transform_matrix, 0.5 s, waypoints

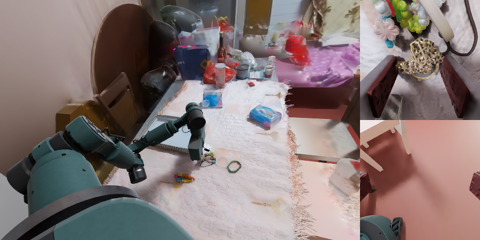R 353 -413 39, 64 1 -77, -1 -100 -3, 86. L 515 455 18, 1 -1 -100, -82 -58 0, 35. Base. Head 52 42. Camera 189 40 668, 42 67 -62, 76 -63 -16
right matrix: 0.769 -0.014 0.639 0.353 -0.028 -1.000 0.012 -0.413 0.638 -0.027 -0.769 0.039; gripper: 0.086
left matrix: 0.579 -0.816 0.008 0.515 -0.816 -0.579 -0.007 0.455 0.010 -0.003 -1.000 0.018; gripper: 0.035
base: 0.000 0.000 0.000
head: 0.910 0.740

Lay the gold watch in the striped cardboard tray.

right matrix: 0.770 -0.013 0.638 0.353 -0.027 -1.000 0.011 -0.413 0.638 -0.026 -0.770 0.039
left matrix: 0.579 -0.816 0.008 0.513 -0.816 -0.579 -0.008 0.454 0.011 -0.002 -1.000 0.027; gripper: 0.000
head: 0.905 0.741
